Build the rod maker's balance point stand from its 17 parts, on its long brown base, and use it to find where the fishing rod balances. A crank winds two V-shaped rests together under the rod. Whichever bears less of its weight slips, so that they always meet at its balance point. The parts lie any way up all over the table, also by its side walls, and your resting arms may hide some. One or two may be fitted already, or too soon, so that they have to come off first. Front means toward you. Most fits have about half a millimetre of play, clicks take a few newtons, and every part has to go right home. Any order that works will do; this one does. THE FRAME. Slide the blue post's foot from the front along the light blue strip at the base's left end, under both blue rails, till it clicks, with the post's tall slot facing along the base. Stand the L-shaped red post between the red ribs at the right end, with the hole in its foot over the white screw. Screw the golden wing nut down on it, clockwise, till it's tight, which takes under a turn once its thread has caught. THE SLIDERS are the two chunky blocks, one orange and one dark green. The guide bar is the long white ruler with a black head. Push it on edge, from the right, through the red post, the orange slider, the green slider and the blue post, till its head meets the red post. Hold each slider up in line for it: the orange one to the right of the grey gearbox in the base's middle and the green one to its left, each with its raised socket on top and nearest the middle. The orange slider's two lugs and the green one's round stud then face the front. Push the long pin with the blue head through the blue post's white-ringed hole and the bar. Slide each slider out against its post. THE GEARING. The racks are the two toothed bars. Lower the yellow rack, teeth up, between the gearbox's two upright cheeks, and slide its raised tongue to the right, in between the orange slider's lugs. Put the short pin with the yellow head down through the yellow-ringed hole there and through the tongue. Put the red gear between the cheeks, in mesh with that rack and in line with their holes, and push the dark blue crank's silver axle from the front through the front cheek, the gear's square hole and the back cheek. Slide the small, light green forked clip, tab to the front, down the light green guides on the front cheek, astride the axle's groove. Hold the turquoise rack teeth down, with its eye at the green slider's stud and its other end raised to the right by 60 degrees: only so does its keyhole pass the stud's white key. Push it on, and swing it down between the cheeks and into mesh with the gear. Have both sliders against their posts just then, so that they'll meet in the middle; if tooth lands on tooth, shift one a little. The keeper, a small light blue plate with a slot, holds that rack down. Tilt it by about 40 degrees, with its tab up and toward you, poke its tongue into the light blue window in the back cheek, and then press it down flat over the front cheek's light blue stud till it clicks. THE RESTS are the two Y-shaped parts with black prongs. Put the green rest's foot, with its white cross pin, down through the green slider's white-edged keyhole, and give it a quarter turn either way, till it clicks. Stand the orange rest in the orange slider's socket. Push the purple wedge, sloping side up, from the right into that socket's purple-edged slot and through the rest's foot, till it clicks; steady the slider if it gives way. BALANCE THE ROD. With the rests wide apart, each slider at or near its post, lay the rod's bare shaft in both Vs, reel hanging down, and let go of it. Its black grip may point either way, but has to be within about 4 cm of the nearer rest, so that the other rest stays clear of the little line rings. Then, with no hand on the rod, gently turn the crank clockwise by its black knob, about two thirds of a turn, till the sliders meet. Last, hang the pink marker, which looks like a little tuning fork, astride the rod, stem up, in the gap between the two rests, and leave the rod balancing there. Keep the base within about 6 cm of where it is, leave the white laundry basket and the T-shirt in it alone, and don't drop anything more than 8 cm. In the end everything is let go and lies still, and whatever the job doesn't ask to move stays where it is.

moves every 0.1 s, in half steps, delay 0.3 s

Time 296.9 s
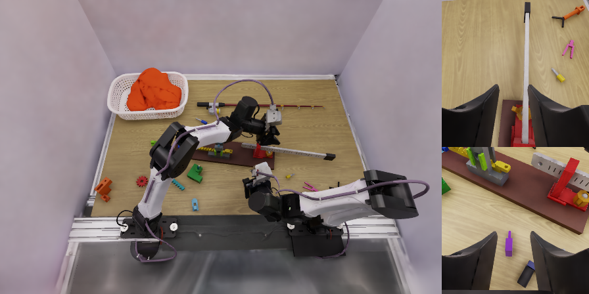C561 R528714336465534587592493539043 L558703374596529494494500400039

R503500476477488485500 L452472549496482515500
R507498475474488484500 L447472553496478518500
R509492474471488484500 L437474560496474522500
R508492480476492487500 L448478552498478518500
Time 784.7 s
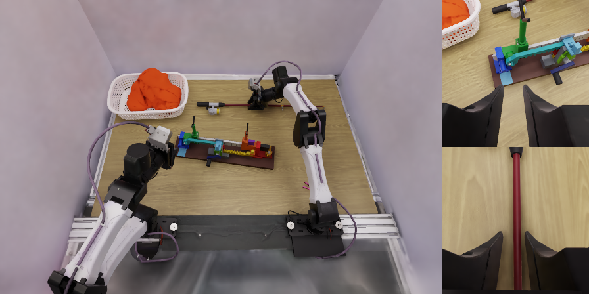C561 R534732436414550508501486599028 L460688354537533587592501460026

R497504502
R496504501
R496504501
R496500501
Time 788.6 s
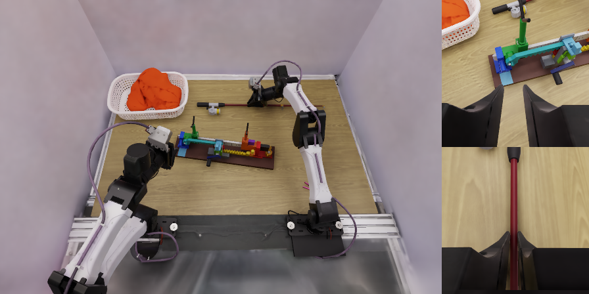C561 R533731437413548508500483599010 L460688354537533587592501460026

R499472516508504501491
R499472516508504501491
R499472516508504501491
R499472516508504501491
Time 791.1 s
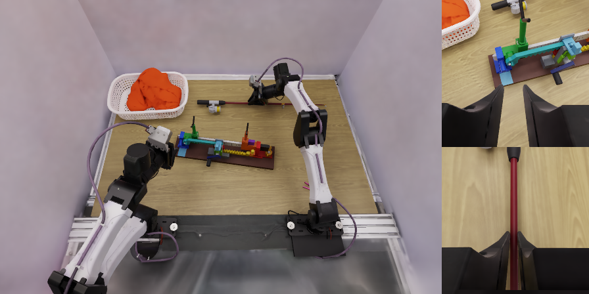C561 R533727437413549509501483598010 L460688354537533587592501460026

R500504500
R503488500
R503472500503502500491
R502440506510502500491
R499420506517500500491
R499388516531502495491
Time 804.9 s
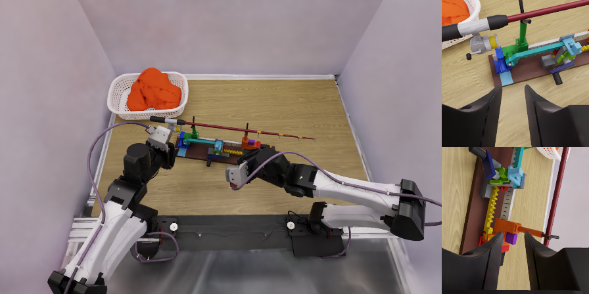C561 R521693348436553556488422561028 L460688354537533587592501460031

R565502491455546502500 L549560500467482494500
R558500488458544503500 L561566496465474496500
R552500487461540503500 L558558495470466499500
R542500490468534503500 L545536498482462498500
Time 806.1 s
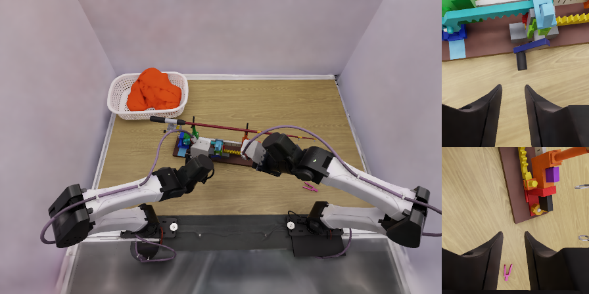C561 R541695342461579547533464587028 L485711347520558579597501475031

R543496494471546508500 L501506526511486492500
R546496492471550508500 L492512516508490497500
R547498491471552508500 L483514507504492502500
R543498489471552508500 L481512504504492502500
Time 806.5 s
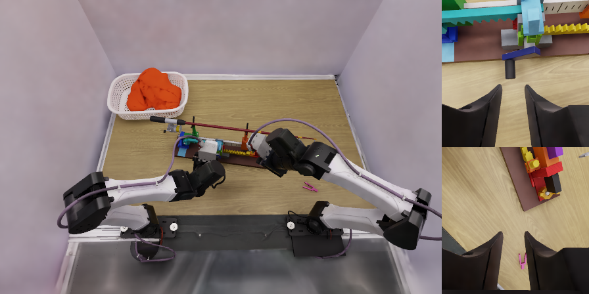C561 R547696341468584543551477583028 L492714350516552584598500481031

R543498489473552510500 L478516503501492504500
R543498489473552510500 L477516502501492504500
R543498489474554509500 L480516502501494504500
R541496488475554510500 L486512500
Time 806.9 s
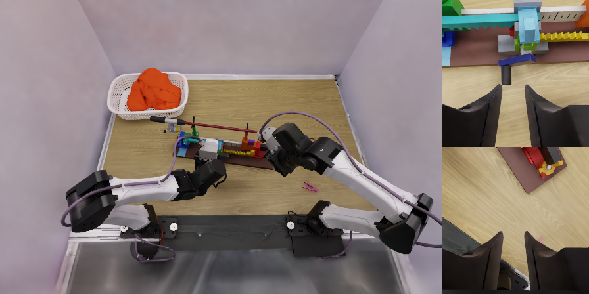C561 R553697339475588539572489569028 L492714351516550585598499482031

R539496489477554509500 L494504502
R539496489478554511500
R539496489480554510500
R539496489480554510500
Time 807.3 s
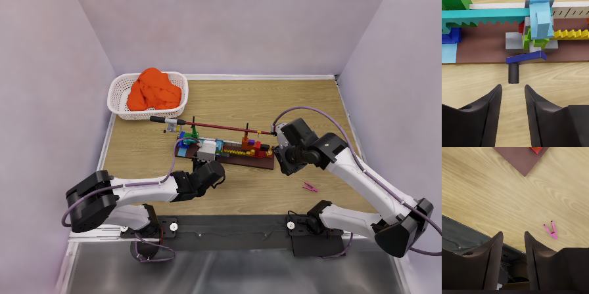C561 R560698338481592535588500548028 L489716351513550586599501484031

R538496488480554510500
R540498487481554511500
R538498488483556510500
R538500485483554510500
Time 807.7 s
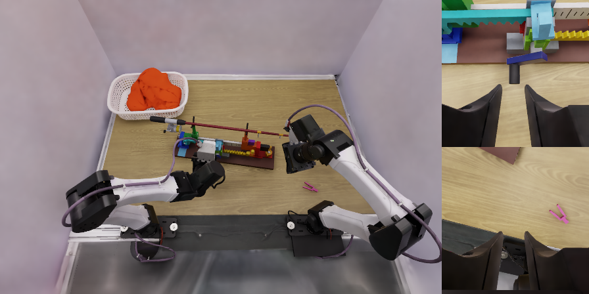C561 R565699337486594530597507522028 L489716351513550586599501485031

R537504483481554508500
R538508481481554508500
R537510479481556508500
R537514476479556508500
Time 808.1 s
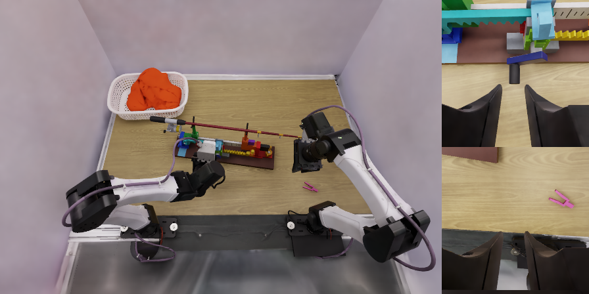C561 R570699337489595528599513493028 L489716351513550586599501485031

R535512477480556510500
R535514477480556510500
R534514478481554508500
R533514477481554508500
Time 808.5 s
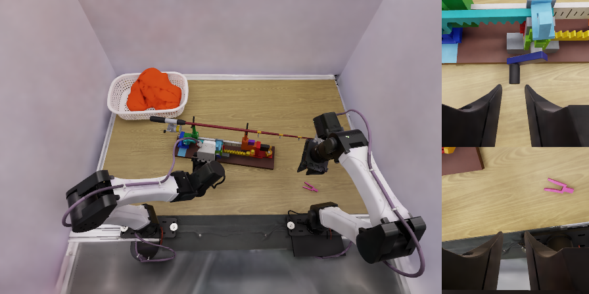C561 R576700337493597525592516465028 L489716351513550586599501485031

R531514478483554510500
R531516478483556510500
R530516476483556510500
R528516477484556512500
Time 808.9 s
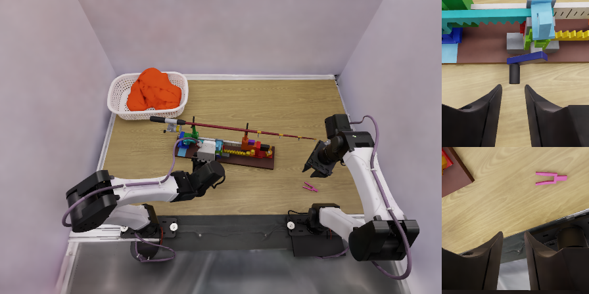C561 R581702336495598521578517440028 L489716351513550586599501485031

R527516476485556510500
R527516476485556510500
R525516477485554510500
R524518478485556513500
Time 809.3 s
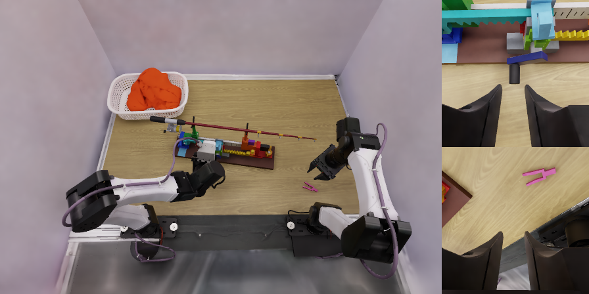C561 R586704335496598518557517419028 L489716351513550586599501485031

R524520478485556513500
R524522478485556513500
R523524481486556512500
R523524484488556514500
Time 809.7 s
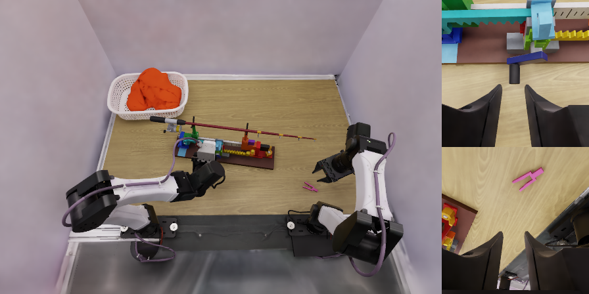C561 R590707334497599515531515406028 L489716351513550586599501485031

R523528484489556513500
R525530487489556513500
R523534488492556513500
R525536490492556513500
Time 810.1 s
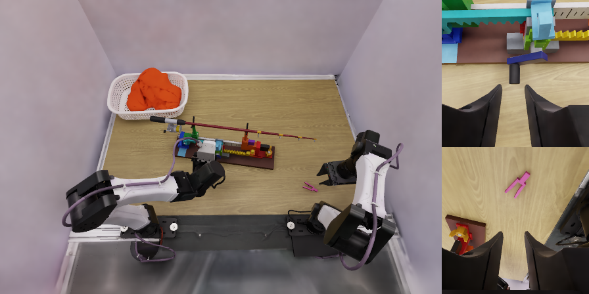C561 R594710332495599511502511401028 L489716351513550586599501485031

R522540489494552512500
R519540492494544512500
R514538492495536511500
R511528495497528510500
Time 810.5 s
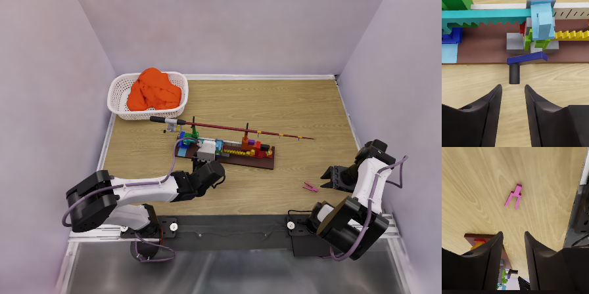C561 R598715330493599510474508404028 L489716351513550586599501485031

R507524495497520507500
R504520495497514507500
R500520493497510507500
R499522491497510507500
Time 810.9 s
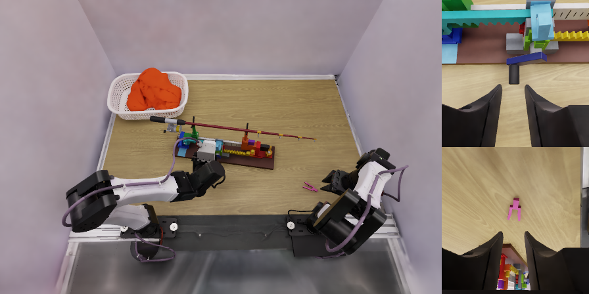C561 R600720329492599509460505408028 L489716351513550586599501485031

R499522491497510507500
R499518491496508505500
R500510493496506505500
R500506493496504505500
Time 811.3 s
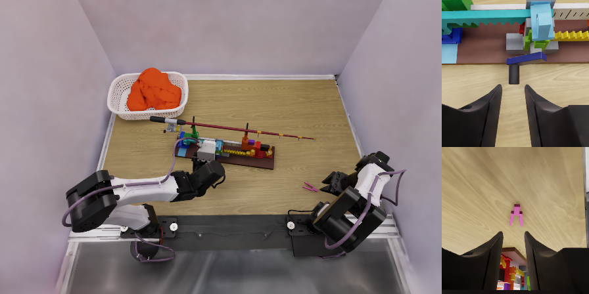C561 R601724329491599510455505411028 L489716351513550586599501485031

R497504492496504505500
R496502491496504505500
R496502491496502505500
R495502489496502505500
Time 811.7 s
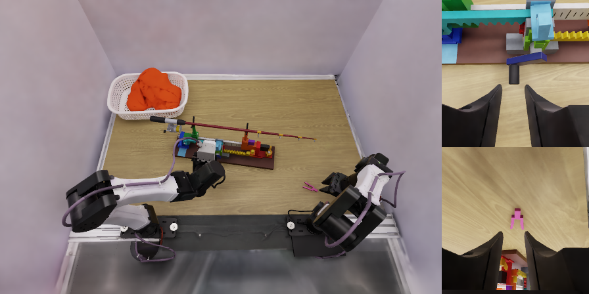C561 R601725330491599511454505411028 L489716351513550586599501485031

R493502490496502505500
R493502490496500505500
R493502493
R494502495
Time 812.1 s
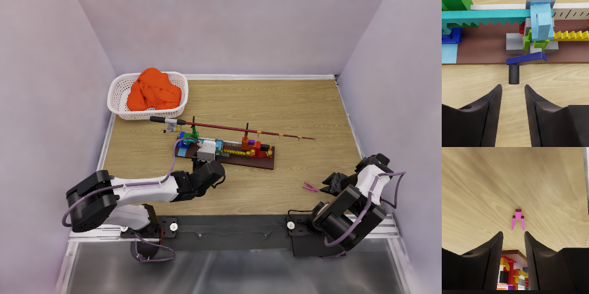C561 R601725330491599511452505412028 L489716351513550586599500485031

R495500496
R496500498
hold
hold
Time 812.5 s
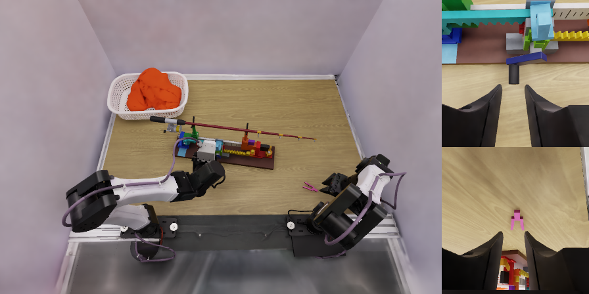C561 R601725329490599510452504412028 L489716351513550586599500485031

hold
L500512507
L502520516
L502522516
L503522515
L503520510
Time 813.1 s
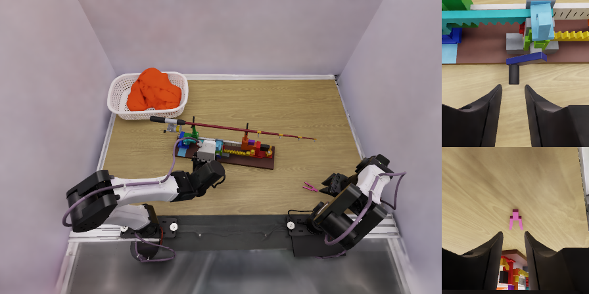C561 R601725329489599510452503412028 L490717352512550586599500486031

L500522510
L496524508
L495528506
L493530505
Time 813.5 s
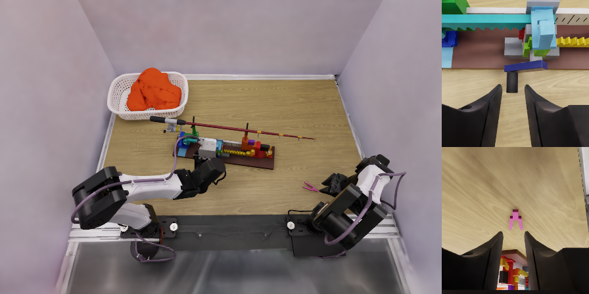C561 R601725329489599510452503412028 L491718355513550586599499486031

L492530503
L490524500
L490518497
L491516494
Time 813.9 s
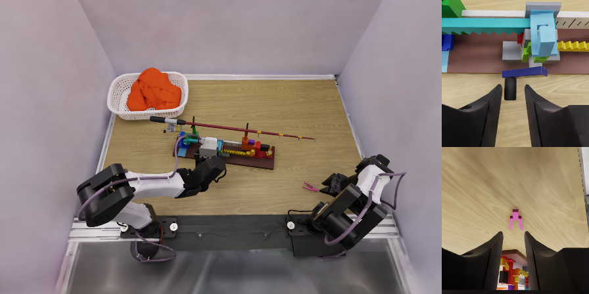C561 R601725329489599510452503412028 L491720357513550586599498486031

L490516493
L488518494499502506500
L487518492499502506500
L490516493499502506500
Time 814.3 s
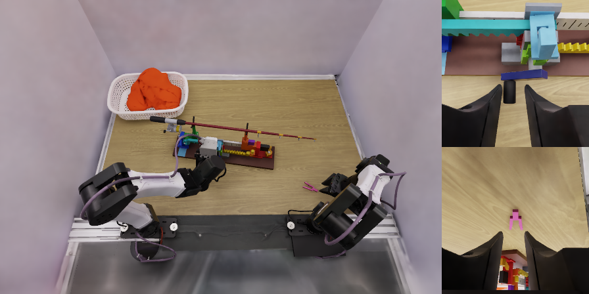C561 R601725329489599510452503412028 L492720358513549586599498486031

L494510495
L500502500
hold
hold
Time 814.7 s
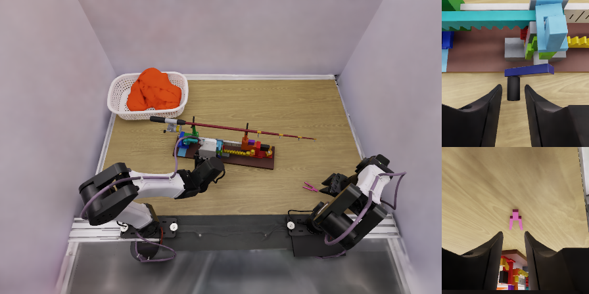C561 R601725329489599510452503412028 L490723357513550586599500485031

hold
hold
L499500498500500500495
L499500498500500500495
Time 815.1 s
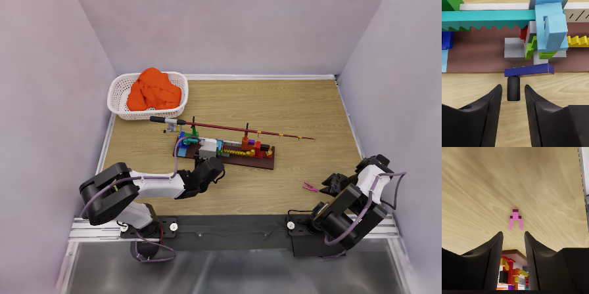C561 R601725329489599510452503412028 L490723357513550586599500485031

L499500498500500500493
L500500500500500500493
L500498500500500500493
L500498500500500500493
L500498500500500500493
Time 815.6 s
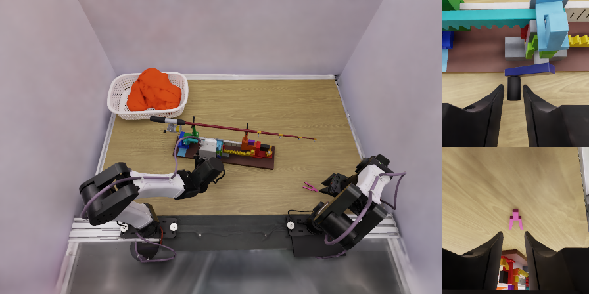C561 R601725329489599510452503412028 L490723357513550586599500485023

L500498500500500500493
L500498500500500500493
L500498500500500500495
L500500500500500500495
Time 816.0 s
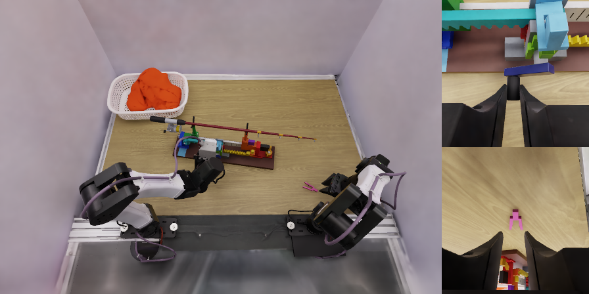C561 R601725329489599510452503412028 L490723357513550586599500485016

L500500500500500500506
hold
hold
hold
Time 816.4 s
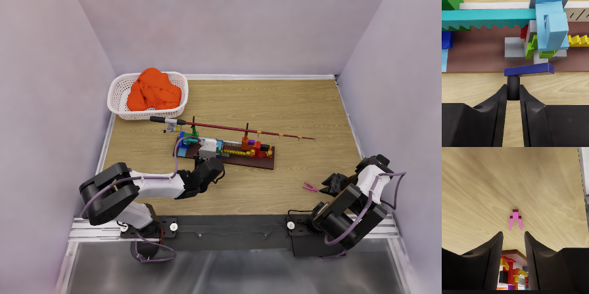C561 R601725329489599510452503412028 L490723357513550586599500485016

L496492501
L492486503501498502500
L491476501
L490470503
L492464503502498499500
L495462503
L500460503
L504458502
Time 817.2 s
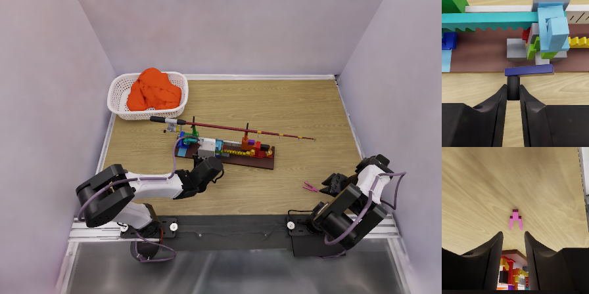C561 R601725329489599510452503412028 L489721357513549586599500485016

L508456501500502500500
L513454501
L517452500
L523454501
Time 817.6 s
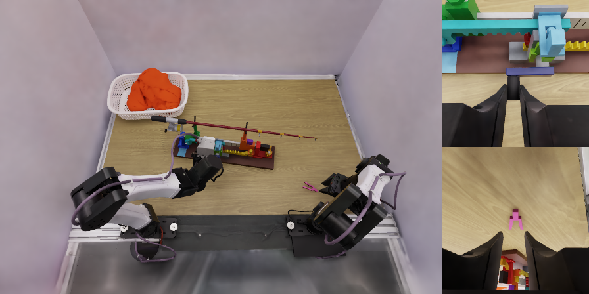C561 R601725329489599510452503412028 L489717357512550586599501485016

L526454501
L532454500503500493500
L538454498504500492500
L544458496503500490500
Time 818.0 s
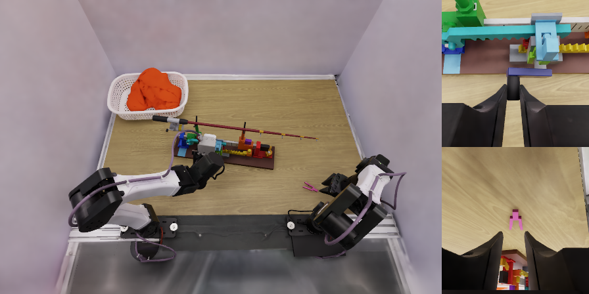C561 R601725329489599510452503412028 L489715357512551585599502485016

L548464495503500490500
L551472496501500492500
L551480496500500490500
L554484493499502488500
